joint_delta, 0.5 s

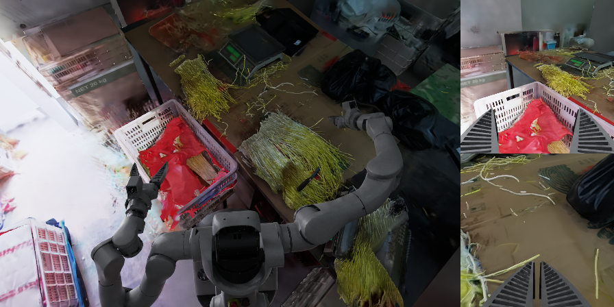R joints 72 -70 -149 -62 89 -25 31, 652 -577 73, 62 13 -77, 20 -98 -1, 8. L joints 87 25 -103 -168 -145 72 44, 332 326 284, 93 -2 -37, -2 -100 1, 119. Camera -95 23 1179, 46 -2 -89, -6 -100 -1

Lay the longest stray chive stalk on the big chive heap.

R406533521547540556504519
